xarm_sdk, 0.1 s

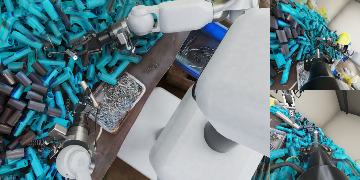R 526 -38 179, 59 75 -29, 68 -28 67, 17. L 394 53 182, 47 -69 -55, -34 -72 61, 21. Camera 141 104 1095, 11 -16 -98, -84 -55 0
right.set_servo_cartesian([526.1, -38.2, 178.6, 113.2, -42.8, 125.8])
right.set_gripper_position(160)
left.set_servo_cartesian([393.9, 53.0, 181.9, 132.1, -34.9, 7.0])
left.set_gripper_position(206)

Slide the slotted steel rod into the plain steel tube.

right.set_servo_cartesian([527.4, -31.5, 187.4, 111.6, -32.2, 126.8])
right.set_gripper_position(0)
left.set_servo_cartesian([406.3, 37.5, 198.4, 133.2, -35.9, 6.4])
left.set_gripper_position(0)
